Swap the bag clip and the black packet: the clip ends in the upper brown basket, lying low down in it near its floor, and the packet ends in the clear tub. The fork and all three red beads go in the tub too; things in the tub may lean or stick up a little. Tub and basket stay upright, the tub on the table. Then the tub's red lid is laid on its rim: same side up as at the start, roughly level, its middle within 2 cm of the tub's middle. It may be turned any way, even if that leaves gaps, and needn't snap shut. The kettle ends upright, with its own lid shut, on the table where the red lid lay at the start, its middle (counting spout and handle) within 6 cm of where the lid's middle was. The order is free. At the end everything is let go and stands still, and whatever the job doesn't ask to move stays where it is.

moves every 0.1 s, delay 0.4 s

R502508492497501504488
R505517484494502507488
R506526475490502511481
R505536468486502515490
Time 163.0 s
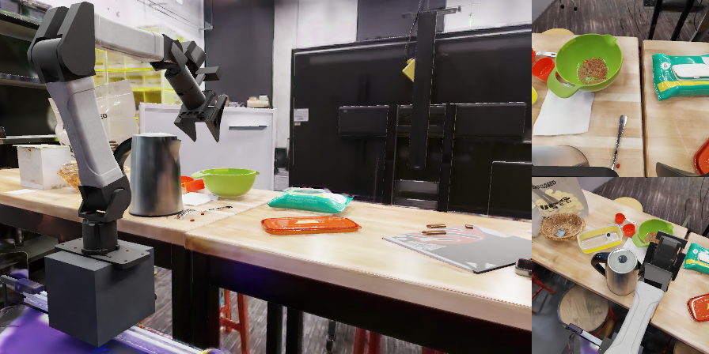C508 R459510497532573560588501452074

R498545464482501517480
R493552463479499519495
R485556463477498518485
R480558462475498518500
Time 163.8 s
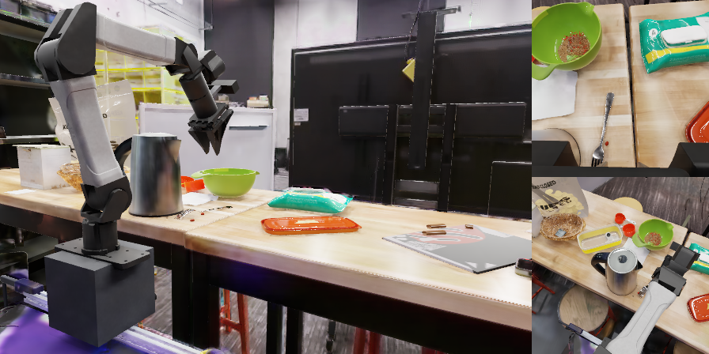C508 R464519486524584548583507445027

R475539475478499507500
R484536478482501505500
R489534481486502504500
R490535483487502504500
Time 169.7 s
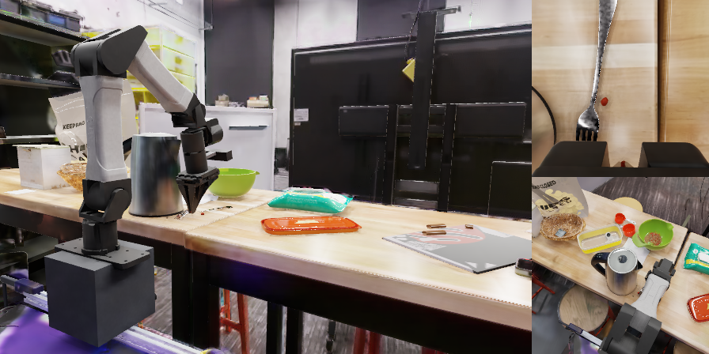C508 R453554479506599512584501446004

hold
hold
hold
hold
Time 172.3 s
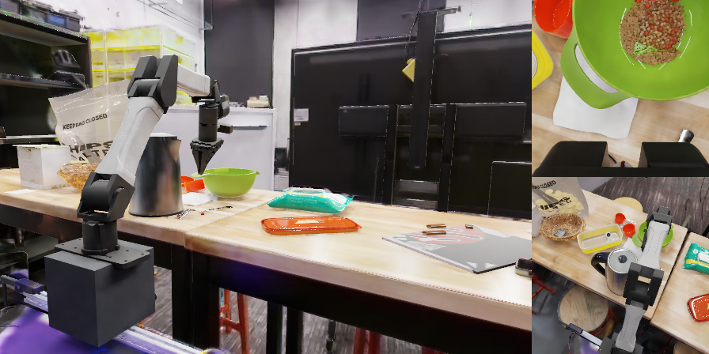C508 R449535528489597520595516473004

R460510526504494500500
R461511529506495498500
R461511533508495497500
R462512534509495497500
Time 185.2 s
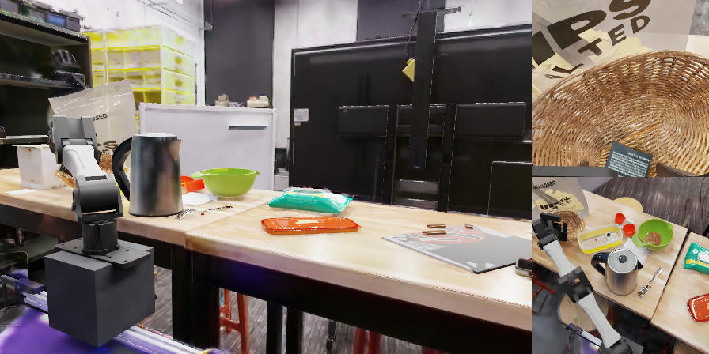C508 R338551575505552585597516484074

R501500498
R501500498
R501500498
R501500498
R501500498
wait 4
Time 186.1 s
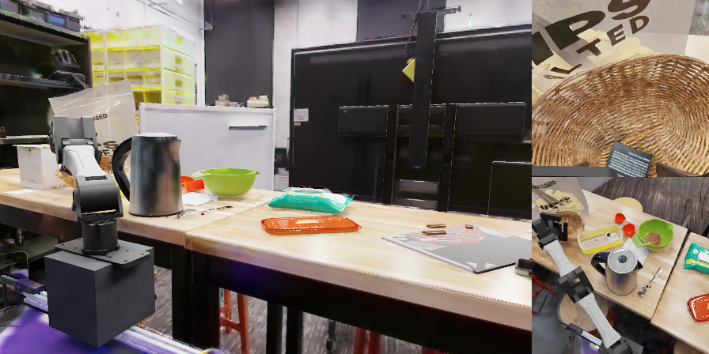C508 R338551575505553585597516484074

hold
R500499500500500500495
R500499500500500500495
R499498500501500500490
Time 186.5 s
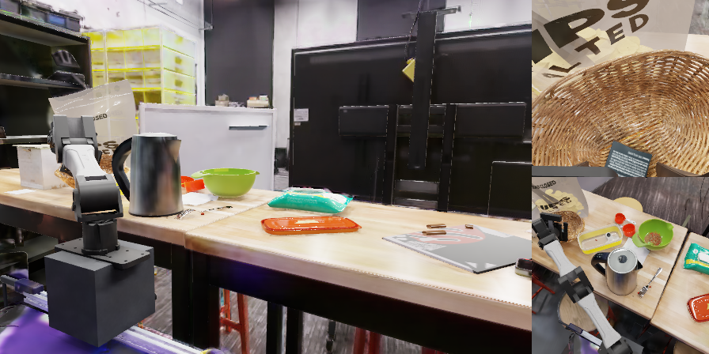C508 R338551575505553585598515484074

R498495502502500501490
R498495502502500502495
R497490505504501503490
R497489505504501503490
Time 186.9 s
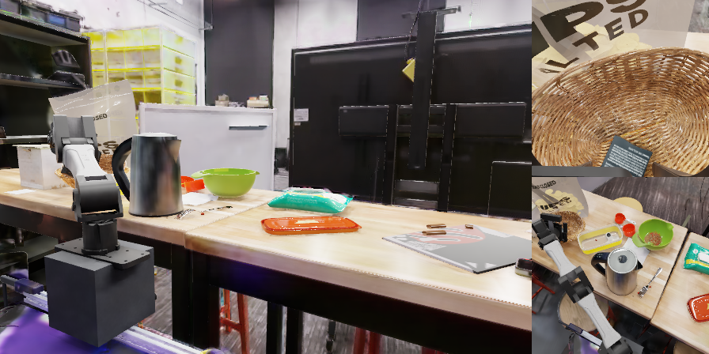C508 R339552574506554584598514484066

R496489504504501503490
R497489505504501503490
R497489505504501503495
R498490505503501503490
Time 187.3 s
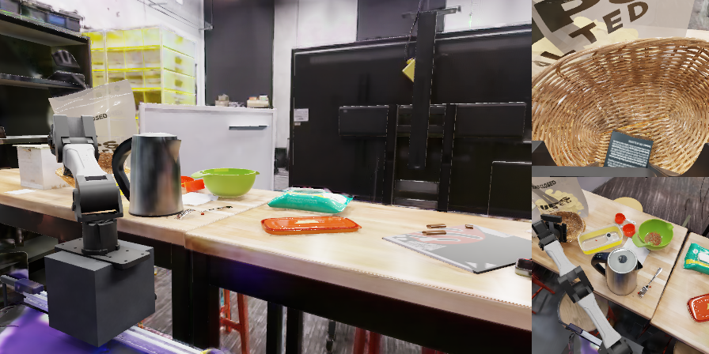C508 R339554574507555583598512484048

R498490505503501503495
R498492504503501503495
R499496501501500501495
R500494500501500501505
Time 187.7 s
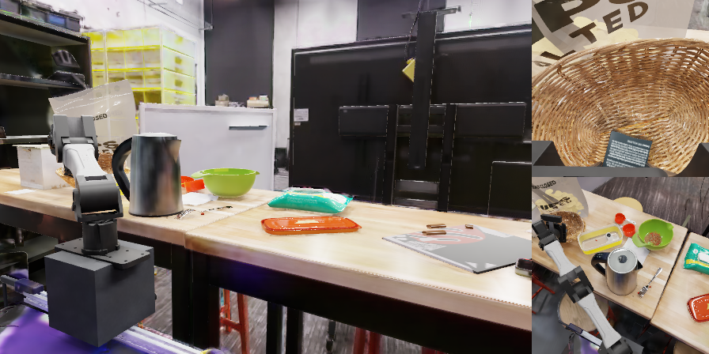C508 R339553574506555583598512484044

R500482500503500502500
R500471500504500503500
R500454500506500505500
R499437502509500506500
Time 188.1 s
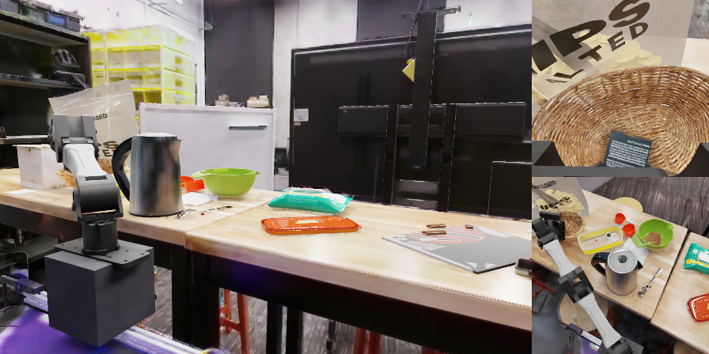C508 R338549575505552585598515485044

R499436501509500507500
R499442501508500506500
R500457501506500505500
R500469500504500503500
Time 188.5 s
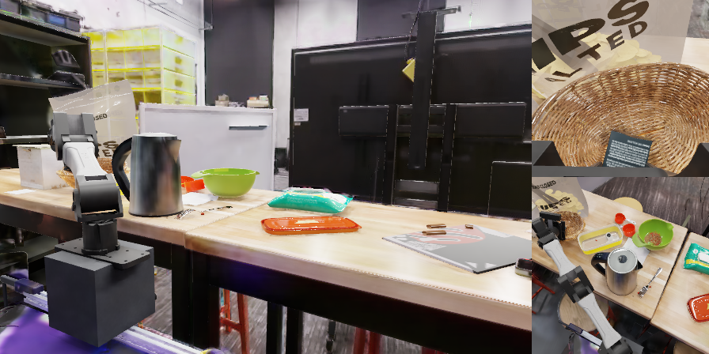C508 R339548575505552585598516485044

R501479499502500502500
R500480498
R501483498
R501486498
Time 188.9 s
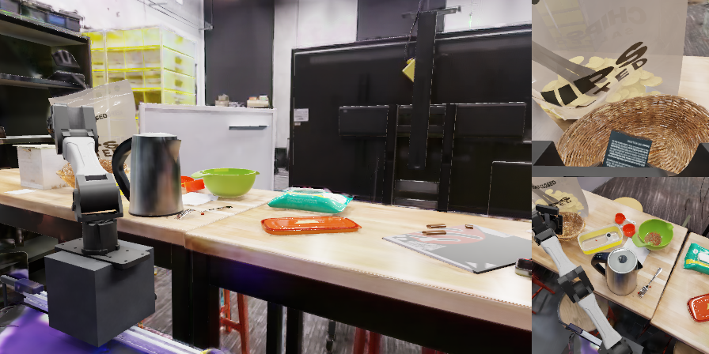C508 R338537576503547588597521486044

R502487498
R501487498
R500492498
R500495499
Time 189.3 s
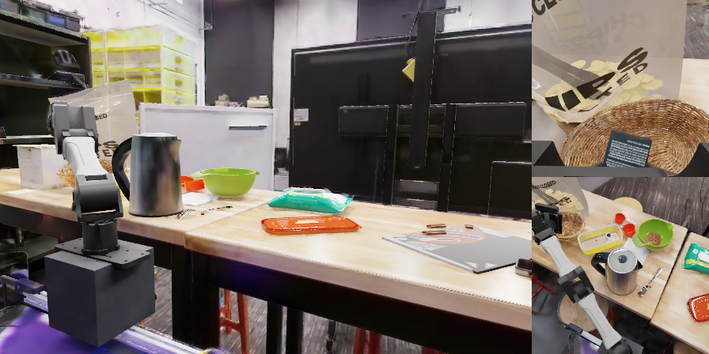C508 R338535576503546589597522486044

hold
hold
R499503500
R500503500
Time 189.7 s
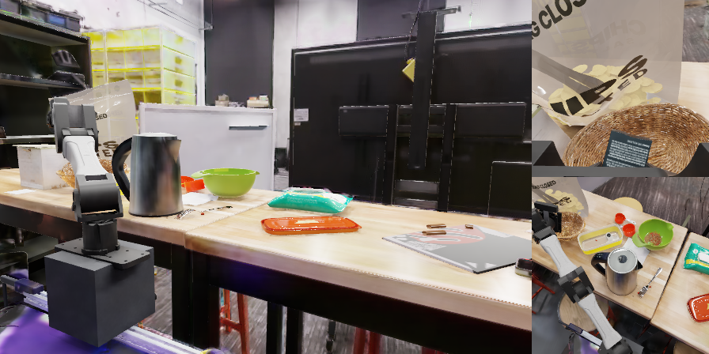C508 R338531576502545589596523486044

R499503500
R499503500
R499503500
R500503500
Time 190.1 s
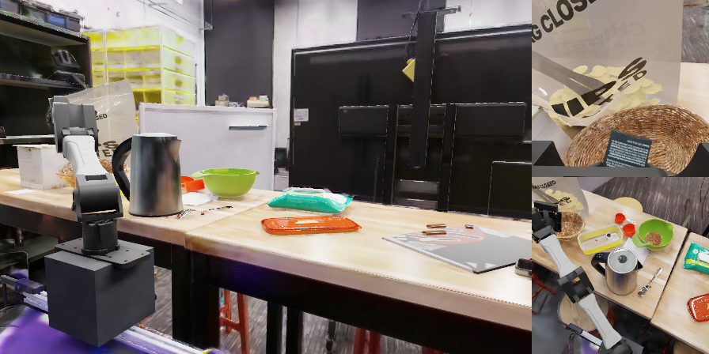C508 R338531575502545589596523486044

R500503500
hold
R498496502
R498493502503500501500
R498493502
R499494502
R500496502
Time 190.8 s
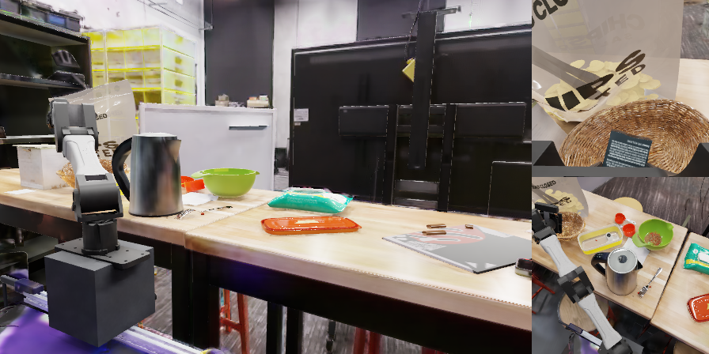C508 R339533575503547588597521485044

hold
hold
hold
hold
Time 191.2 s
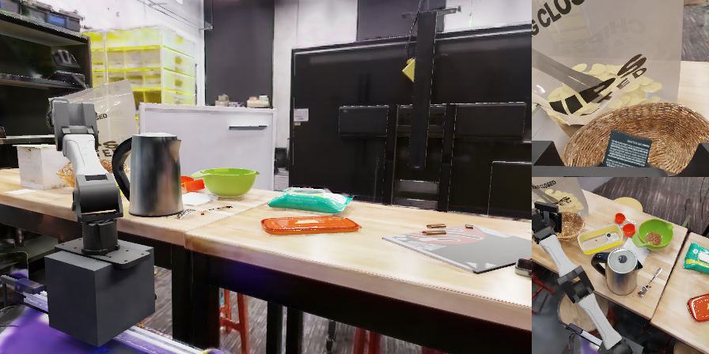C508 R338532575502545589596523486044

R512501495496497498500
R523503490492493497500
R532503485488489496500
R537497488489487497500
R538499489488485497500
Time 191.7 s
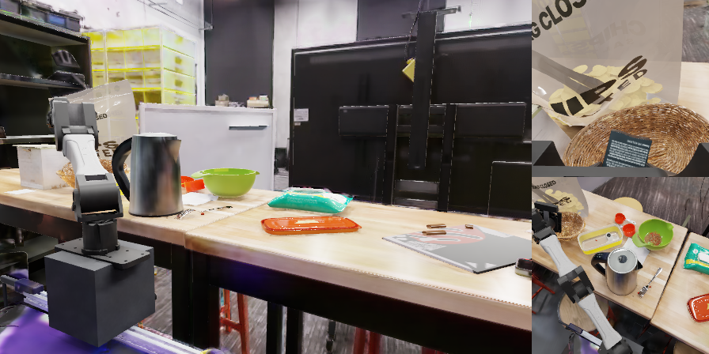C508 R338532575502545589596523486044

R535506485486483496500
R532514481483482495500
R531521475480481493500
R532526471478480492500
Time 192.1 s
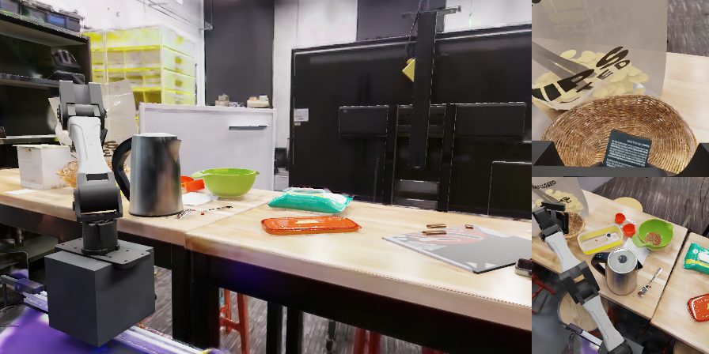C508 R350531570499555584598517490044

R535528468476480491500
R537528466475480491500
R538526465475481492500
R538524465474481492500
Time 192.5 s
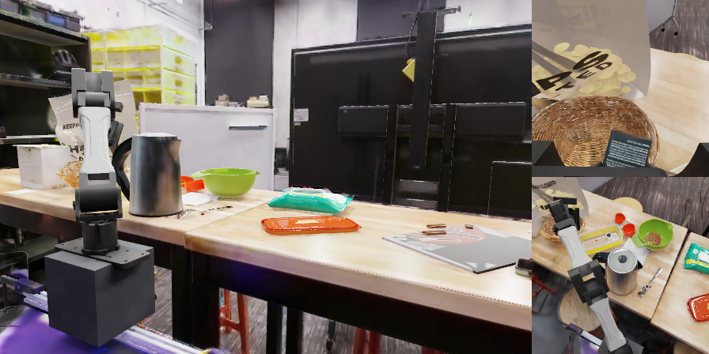C508 R362528568491562578599514500044

R536519467475480493500
R528527473477482494500
R522549476476484494500
R512574478475488495500
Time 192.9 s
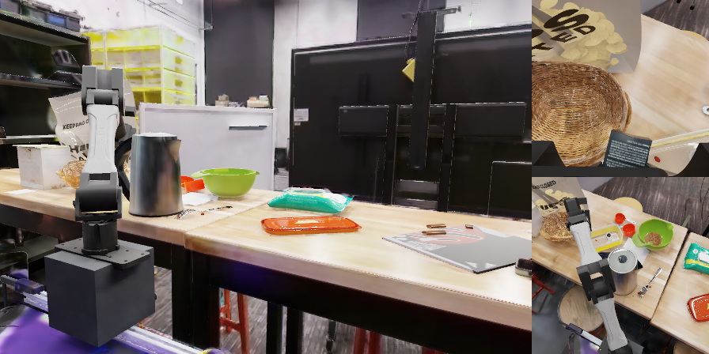C508 R376532563486576563599508512044

R504574478476491496500
R500568481480493497500
R499551485485495498500
R499549489487496499500
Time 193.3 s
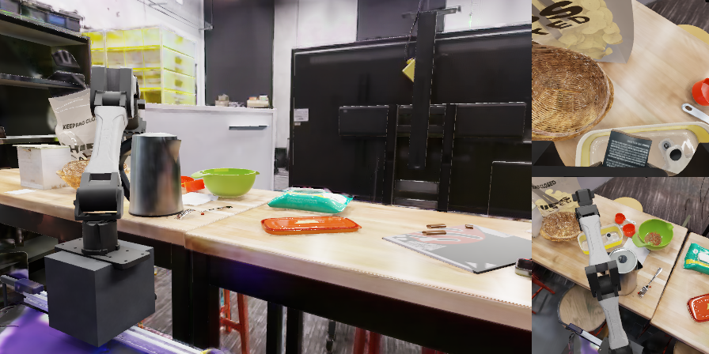C508 R386528560483582555597505523044

R498553490487497499500
R498557491487497499500
R498555491487498499500
R498551493489498499500
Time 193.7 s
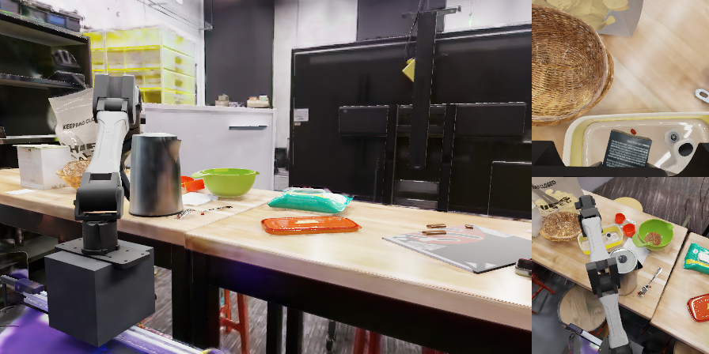C508 R387537558483587546596505527044

R497546494490498500500
R497544495491498500500
R497544495491498500500
R497546495491498500500
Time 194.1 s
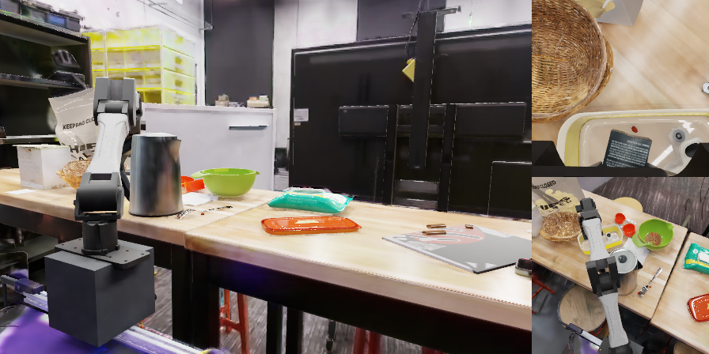C508 R387543558484589542596505527044

R497545494491498500500
R497543494491498500500
R497540493491498500500
R497538493492498500514
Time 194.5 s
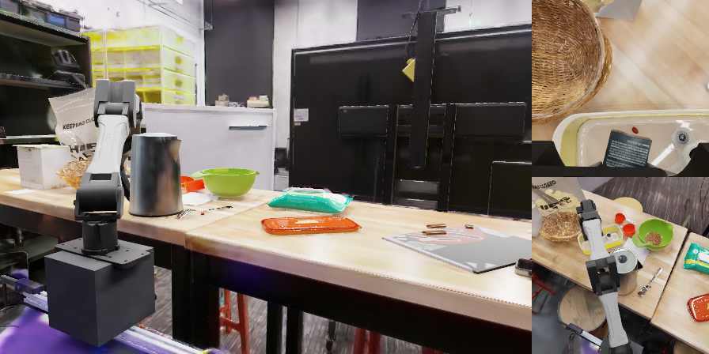C508 R387545558484590541596505527044

R497536493492498500512
R498536493492498500508
R498534493492498500500
R498531493492498500500
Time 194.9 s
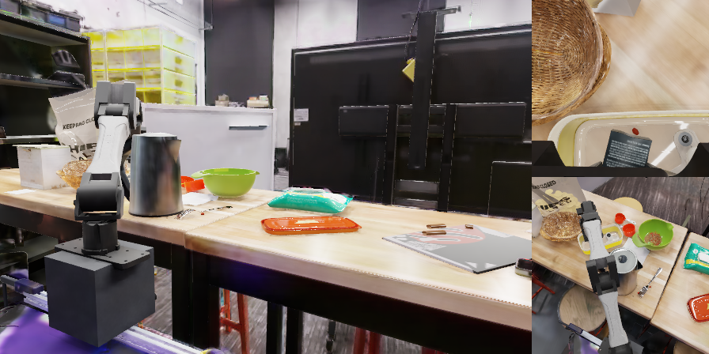C508 R386547558484590541596505527046

R498524494494498500500
R499511496497499500500
R500499498
R500495499
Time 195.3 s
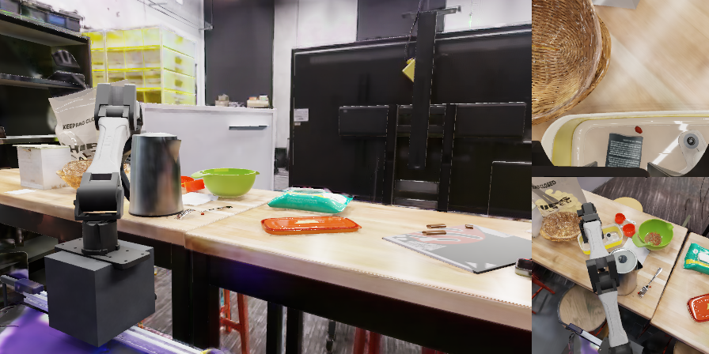C508 R386553558484592537596506528055

R500495500
R501495500
R501494500
R500495500
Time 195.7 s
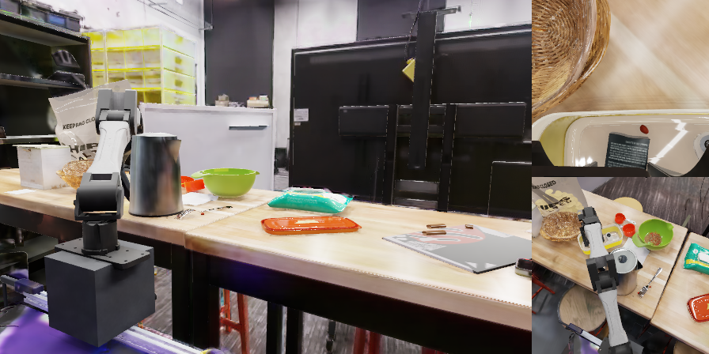C508 R386557557483593534596507528055

R500495500
R500495500
R501495500
R500495500
R501495500
R500495500
R501495500
R501484498502500501500
R502472496503500501500
R503457494505500501500
R503446494507500502500
R506445492507499502500
R509449491506499501500
R519469497506496499496
R530487503506493498500
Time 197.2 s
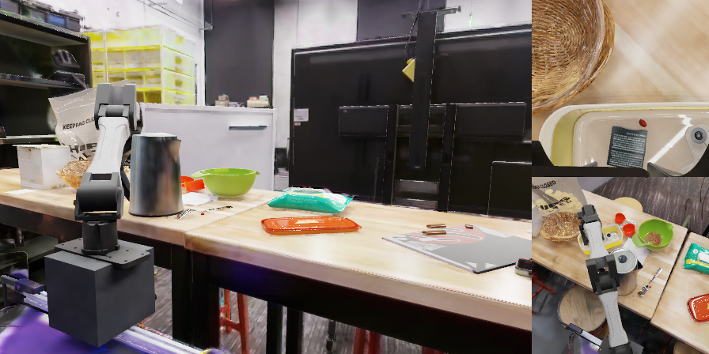C508 R386550556482591536596507529055

R538505510506490496495
R538511519508489496500
R525507520508490497500
R517502521510490498500
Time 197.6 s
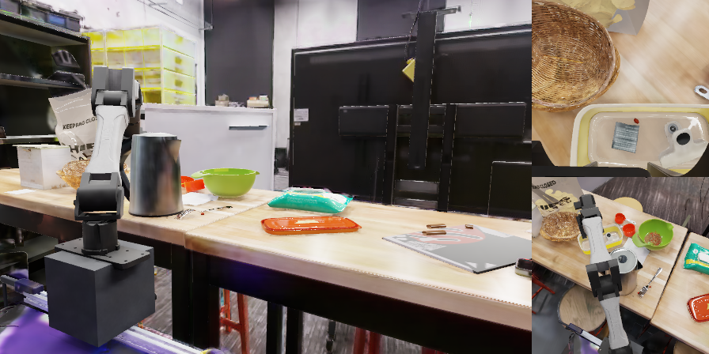C508 R390532553480587545594505533048

R513500521511490499500
R512502519510490499500
R513500517509492499500
R511495516508495499500
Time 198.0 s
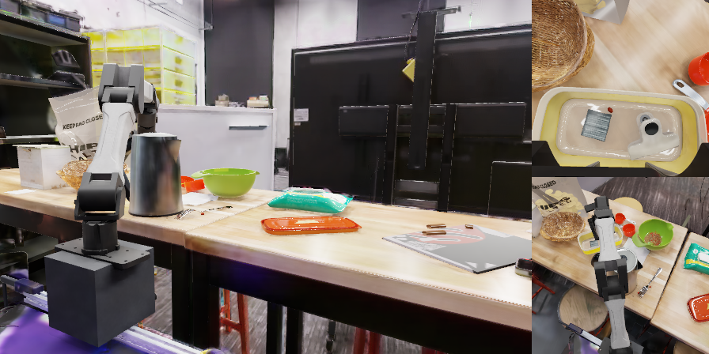C508 R402536556481587546592500539049

R509495515508496500500
R507496513507496500500
R507497513506495500500
R509497513506496500500
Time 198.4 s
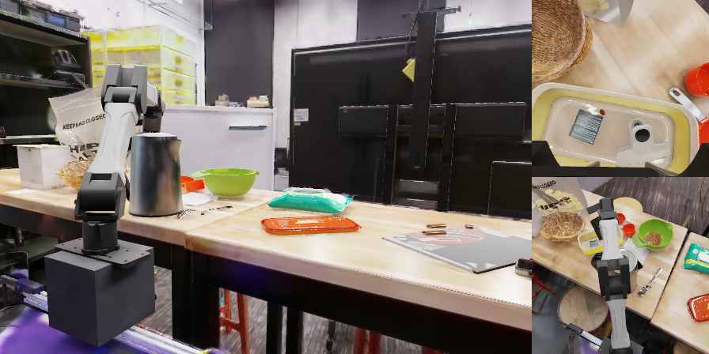C508 R405538557478585547589497546049

R510497513506496500500
R510498514506497500500
R507499512505497500500
R504499511505498500500
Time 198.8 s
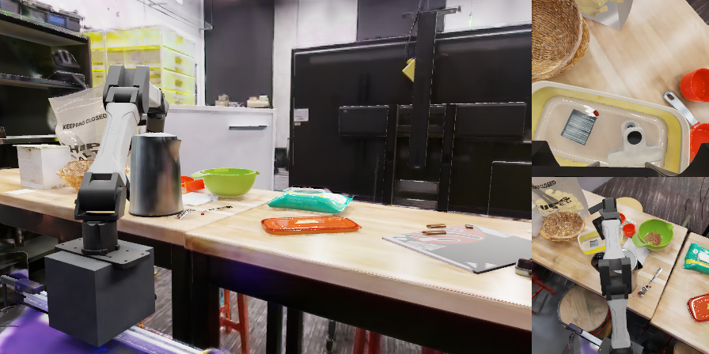C508 R407539559477584549587495549049

R501500510504499500500
R501500509504499500500
R501501508503500500500
R501501507
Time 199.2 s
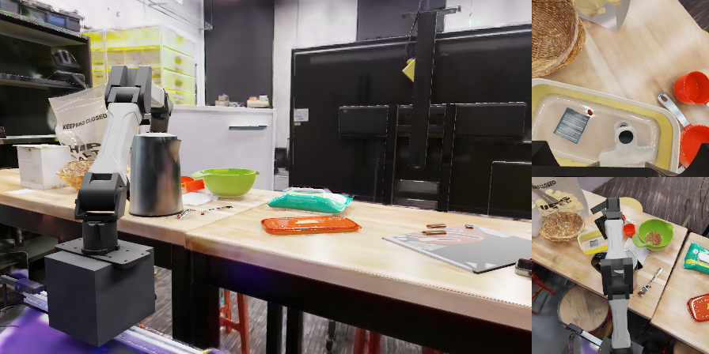C508 R410538560476583551586493551049

R501501506
R501502504
R501503502
R501504501
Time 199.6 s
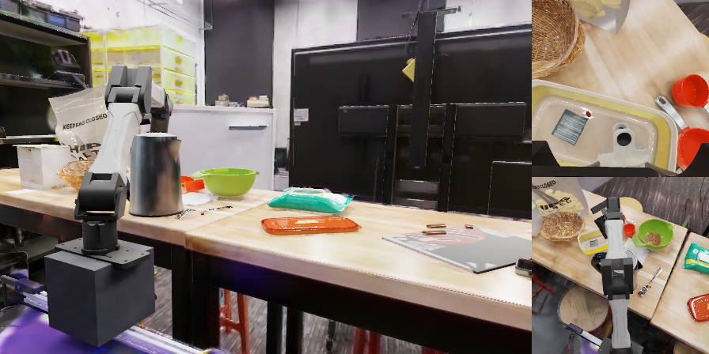C508 R410538561476582552585492551049

R501505500
R501505499
R501505499
R500505499
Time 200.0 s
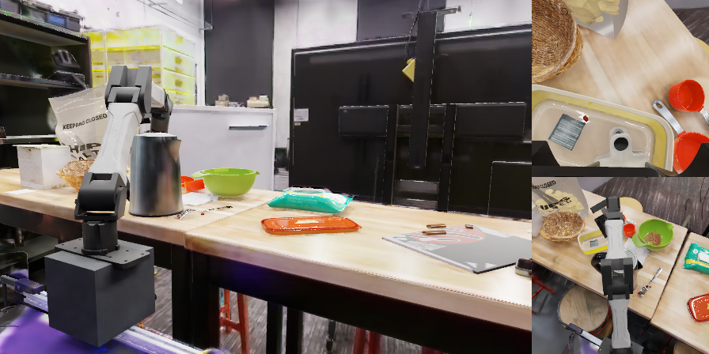C508 R410537562476581554585491551049

R500504500
R499504500
R499503500
R500503500
R497511504499497500500
R495519509499495499500
R493524513500494499500
R492524517501493499500
R491516517503494499500
R490508519505495499500
R491503517505496499500
